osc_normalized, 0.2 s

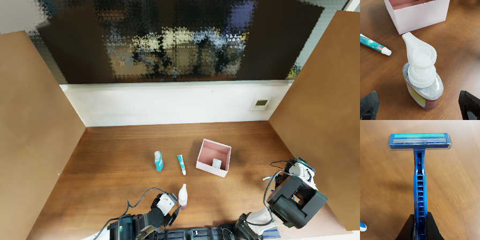R 144 -501 93, -16 -14 -98, -83 55 6, 9. L 116 69 175, 59 -63 -50, -73 -68 0, 71. Camera -64 55 897, 70 -4 -71, -5 -100 1

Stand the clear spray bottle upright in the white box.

[0.005, 0.000, 0.001, -0.008, -0.007, 0.001, 0.91, 0.000, 0.000, 0.000, 0.000, 0.000, 0.000, -0.41]
